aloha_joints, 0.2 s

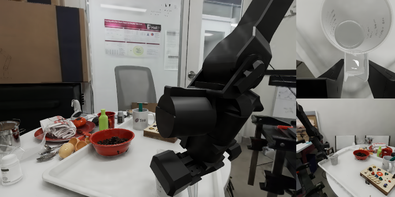R joints 42 122 65 -29 25 75, 312 189 79, 32 -27 -91, -56 -83 5, 22. Camera 274 489 301, 39 -90 -18, -92 -40 1
[0.739, 2.134, 1.136, -0.511, 0.428, 1.309, 0.25]

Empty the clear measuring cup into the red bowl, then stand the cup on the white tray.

[0.740, 2.135, 1.138, -0.511, 0.429, 1.310, 0.00]
